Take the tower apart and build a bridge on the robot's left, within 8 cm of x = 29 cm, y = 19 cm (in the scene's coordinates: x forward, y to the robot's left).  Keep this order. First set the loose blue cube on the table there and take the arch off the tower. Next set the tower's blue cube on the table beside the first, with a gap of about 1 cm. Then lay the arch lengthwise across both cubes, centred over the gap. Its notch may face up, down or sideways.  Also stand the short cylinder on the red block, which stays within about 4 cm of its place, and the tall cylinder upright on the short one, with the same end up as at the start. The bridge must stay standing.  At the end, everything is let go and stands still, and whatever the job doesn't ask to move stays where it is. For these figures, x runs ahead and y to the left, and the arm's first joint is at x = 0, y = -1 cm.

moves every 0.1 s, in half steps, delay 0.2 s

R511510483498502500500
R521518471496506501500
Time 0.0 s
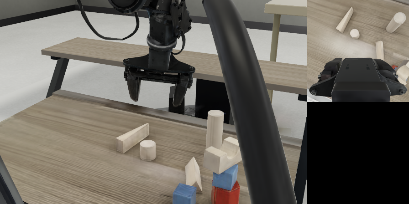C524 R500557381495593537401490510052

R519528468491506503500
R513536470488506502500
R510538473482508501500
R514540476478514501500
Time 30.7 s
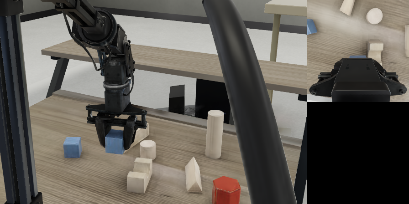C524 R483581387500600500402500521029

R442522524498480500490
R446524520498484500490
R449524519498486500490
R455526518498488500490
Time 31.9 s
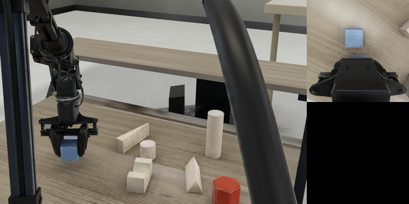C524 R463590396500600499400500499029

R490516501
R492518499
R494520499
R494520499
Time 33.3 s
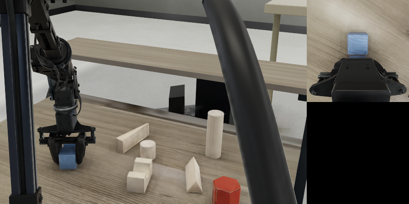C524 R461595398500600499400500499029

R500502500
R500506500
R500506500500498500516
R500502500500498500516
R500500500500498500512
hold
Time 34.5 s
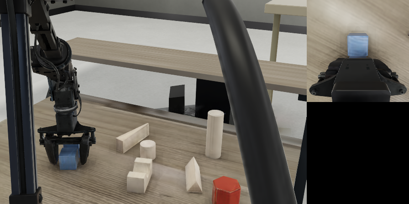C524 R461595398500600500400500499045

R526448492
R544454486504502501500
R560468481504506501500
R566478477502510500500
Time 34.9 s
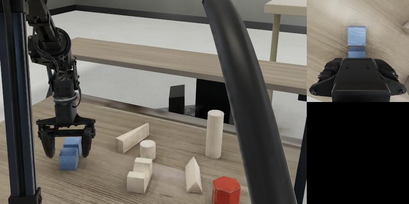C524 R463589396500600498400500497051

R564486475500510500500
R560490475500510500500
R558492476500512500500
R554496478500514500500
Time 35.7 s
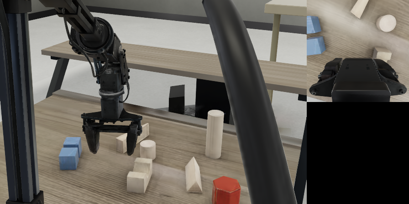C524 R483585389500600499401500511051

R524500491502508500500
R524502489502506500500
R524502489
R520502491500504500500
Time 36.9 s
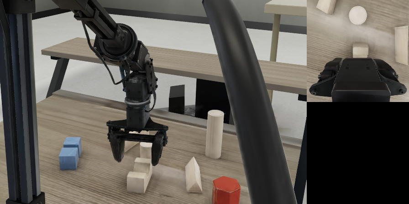C524 R493587385500600500402500520051

R505500497
R505500497
R505498497
R503500496
hold
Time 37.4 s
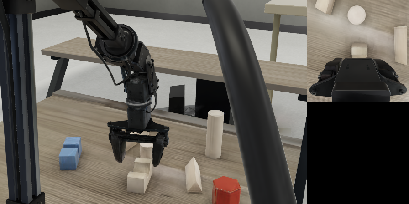C524 R493587385500600500402500520051

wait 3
R500512500500502500500
R500524500
R498532498
R499540496
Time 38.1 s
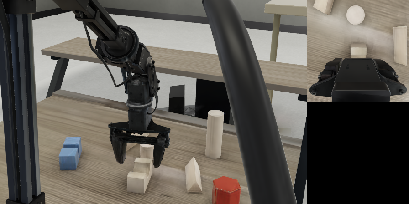C524 R494588385501600502402501520051

R499534496498502500494
R501528496498502500494
R498516498500502502460
R498508498498502502460
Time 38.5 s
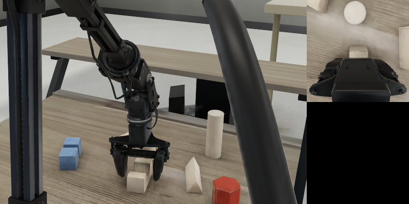C524 R494594385501600502402501520048

R500502498498502500469
R500502500500502500472
R500502500500502500472
R500502500500502500472
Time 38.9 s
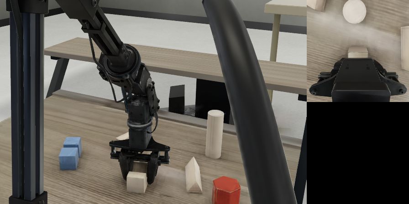C524 R494596384501600502402501521029

R500486500
R500468500
R500462502
R500466502
R501476504
R501488504
R501490504
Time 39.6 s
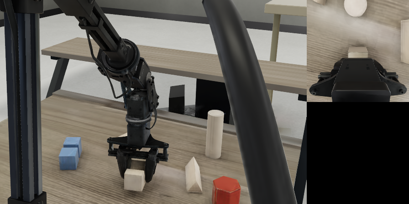C524 R493593382499600498402500521029

R501492504
R501492504
R501494504
R500496502
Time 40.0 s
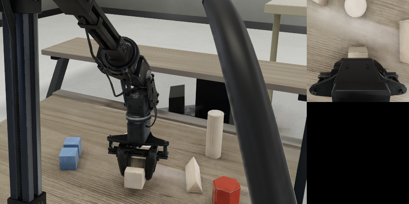C524 R493592382500600498402500521029

hold
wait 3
R489484506
R480468511500498500490
R462466523502494500490
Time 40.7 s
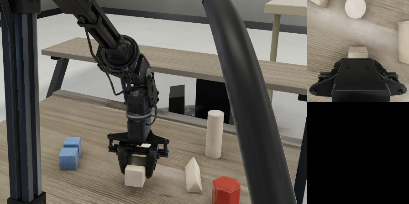C524 R493591383500600498402500522029

R445472532500492500490
R438482535500488500490
R438488533502486500490
R441496530500484500490
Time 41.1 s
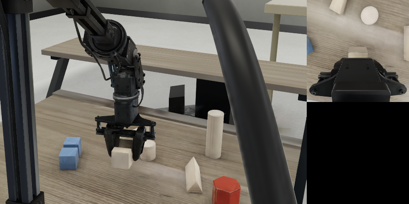C524 R487585387500600499402500521029

R443500528498482500490
R448502527498482500490
R450508523498482500490
R452508523498484500490
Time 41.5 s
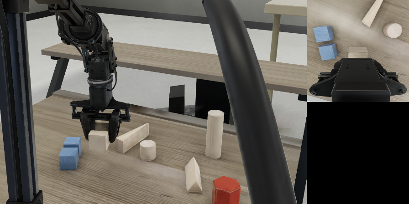C524 R475581395500600502400500510029

R455510520498486500490
R459514518498490500490
R461514516496492499490
R474512510496494499490
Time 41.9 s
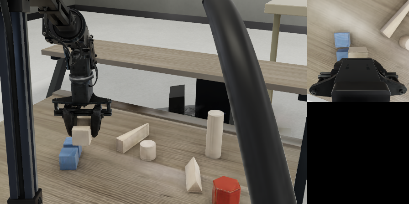C524 R468581399500600502400500502029

R479514507
R481516507498496500490
R481514505
R485516504
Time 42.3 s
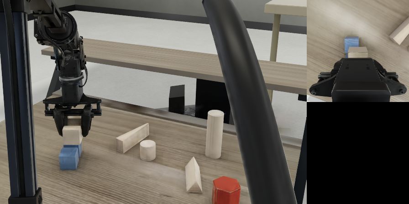C524 R463583401500600501400500500029

R490518502
R490520502
R491520503
R494522501
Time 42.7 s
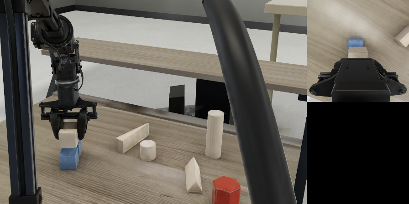C524 R462585402500600500400500499029

R494518499
R496512497
R496508497
R496508499
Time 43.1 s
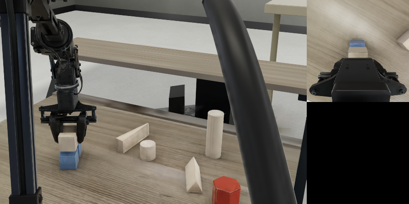C524 R462587402500600500400500499029

R496508497
R496508497
R496504499
R496504499
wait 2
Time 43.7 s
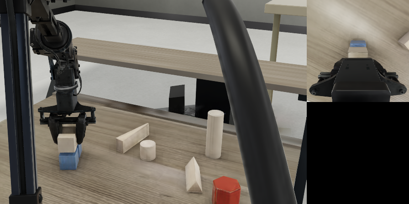C524 R461587403500600500400500498029

hold
R500502500
R500506500
R500506500500500500515
R500502500500500500515
R500500500500500500512
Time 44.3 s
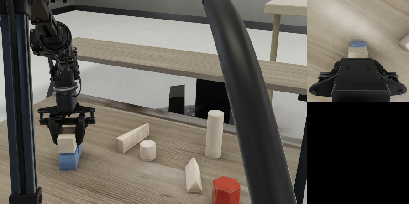C524 R461588403500600501400500498030

hold
hold
hold
hold
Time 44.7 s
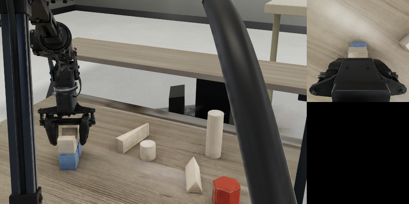C524 R461588403500600501400500498042

R500476500500500500509
R502452500502500500509
R516442502502500500505
R529436506
R551452510504496501500
R572472509504492501500
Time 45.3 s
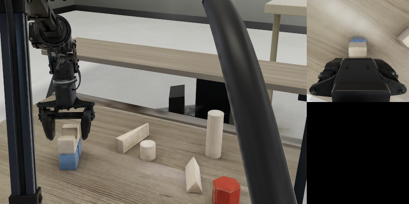C524 R461583402500600497400500498051

R580488506502490500500
R578496506502488500500
R572502505502484500500
R566508504500480500500
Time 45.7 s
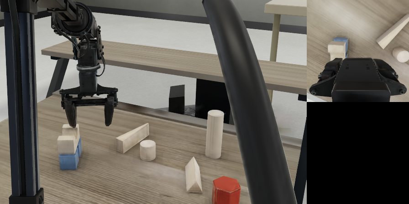C524 R473579403500600499401500490051

R560512505500476500500
R556512504502474500500
R550518503500476500500
R546518505502478500500
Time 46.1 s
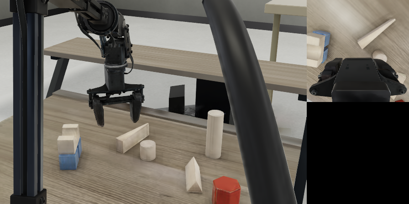C524 R484579404500600500404500472051

R532512503500488500500
R526512500500490500500
R526512500500486500500
R524510500500490500500
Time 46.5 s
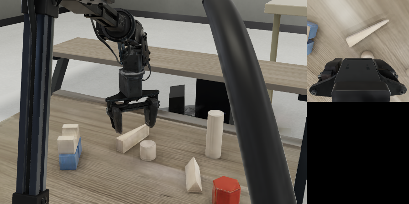C524 R491582405500600501408501460051

R520510501500492500500
R518510501502492500500
R516510500502494500500
R514508500
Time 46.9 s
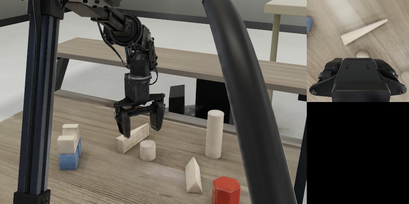C524 R494584405501600501412501452051

R512512498500496502500
R510514499
R510512498
R509506497
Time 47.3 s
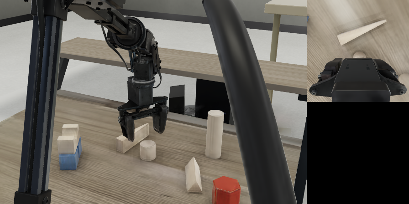C524 R495586405500600501413501451051

R506502499
R506502499
R506502499
R505500497
R504500499
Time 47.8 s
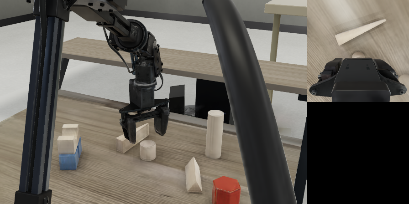C524 R496587405500600501413501450051

hold
hold
hold
hold
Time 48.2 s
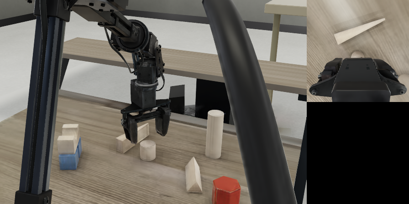C524 R497587405500600501413501450051

R499512494
R500524488
R500534488500502500500
R498542488
R497538491496502499494
R499530494496502499494
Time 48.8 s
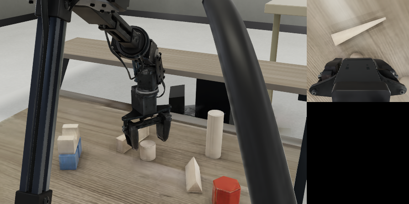C524 R497591405501600504413503450051

R499518496498500500460
R498508498498500500460
R498502498498502500469
R498502498500500500473
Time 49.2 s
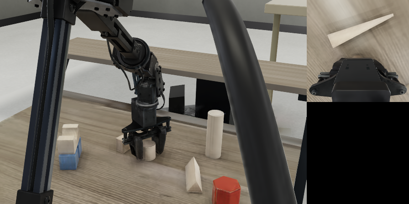C524 R497596404501600503413502450030

R498502498500500500473
R498502498498502500473
R498486498
R498468498
R500462500
R500464502
R500474502
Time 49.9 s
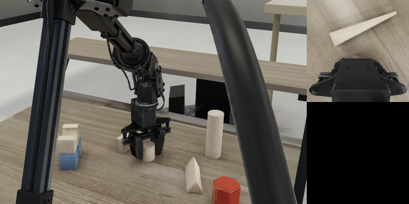C524 R496595403500600500413500450028

R501486504
R500492502
R500492502
R500492502
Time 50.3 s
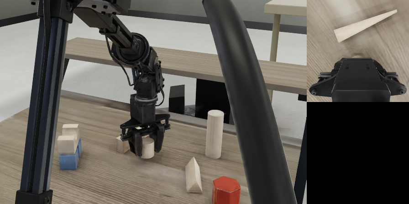C524 R496593402499600499413499450028

R500492502
R500492502
R500494502
R500496502
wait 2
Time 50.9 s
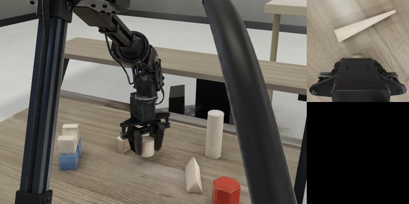C524 R496592402499600500413499451028

hold
R507482491500504500490
R515464484500510500490
R531462468500522500490
R545468454500530500490
R536480465500520500490
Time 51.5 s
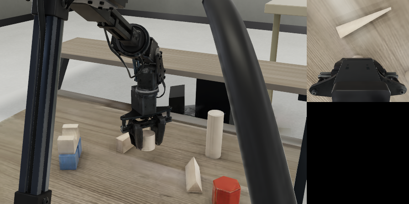C524 R497587401499600500411500455028

R534488463500522500490
R540490451498530502490
R546490446498534502490
R551492445498538500490
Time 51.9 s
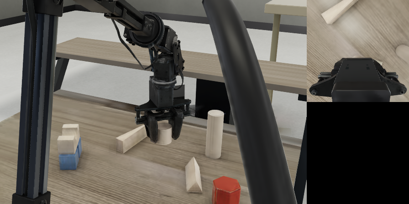C524 R505582395500600502404501471028

R544496446498536500490
R542498450498536500490
R539502453498536502490
R537504455498536502490
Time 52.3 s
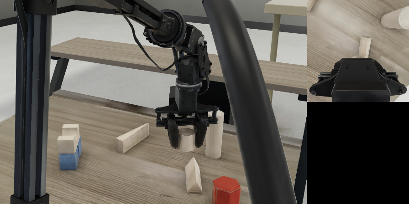C524 R515580384500600502400500499028

R535506457498536502490
R531508458498536500490
R528510462498534500490
R525510467498530502490
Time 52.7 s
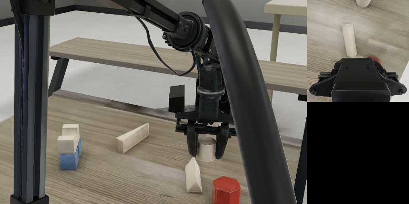C524 R521580376500600500403500525028

R515508478500518502490
R515510482500510500490
R513514482498508500490
R511514483500506500490
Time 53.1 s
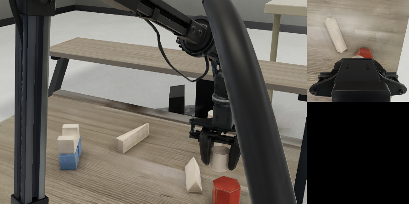C524 R525581372499600500407499538028

R508516487
R506518489
R503520490
R501522492
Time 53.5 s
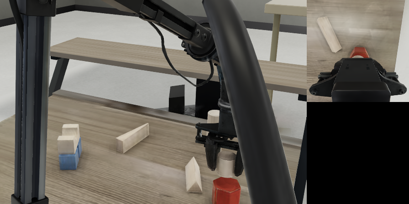C524 R527582370501600501409500542028

R501522496
R501518496
R499514494
R497510495
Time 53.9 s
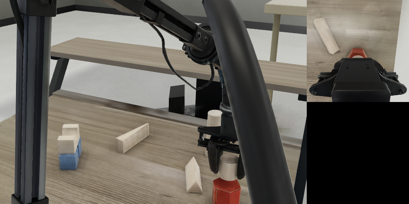C524 R528583370502600502410501543028

R499510496
R499510496
R499510496
R499506496
hold
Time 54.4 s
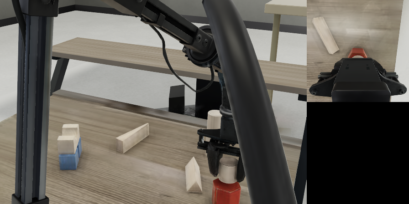C524 R528584369501600501410501543028

hold
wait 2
R500506502
R500514500
R500510500498500502516
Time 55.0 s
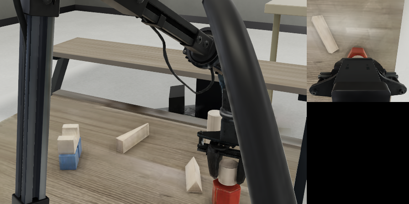C524 R528585369501600501409501542028

R500504498498500502516
R500502500500500502513
hold
hold
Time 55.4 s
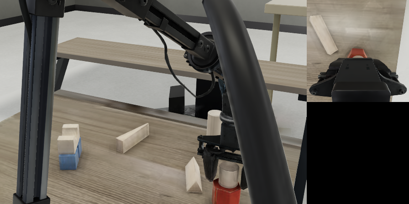C524 R528587369501600501409500542043

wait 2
R498476502500500500509
R498454502500502500509
R500438516500502498505
R504432531
